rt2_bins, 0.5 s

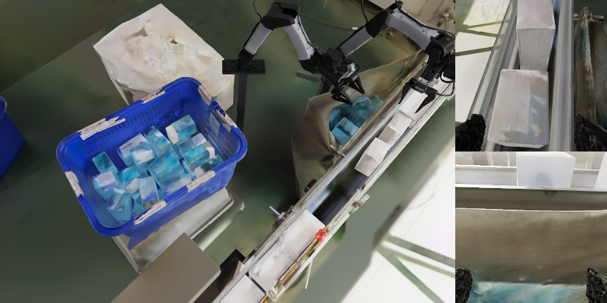R 295 232 86, 70 69 -18, 70 -71 2, 81. L 414 375 191, 64 -49 -58, -61 -80 1, 65. Camera 1169 -313 1303, -46 1 -89, 1 100 0

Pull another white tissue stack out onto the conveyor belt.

0 120 120 149 102 155 127 32 122 126 136 122 121 130 81
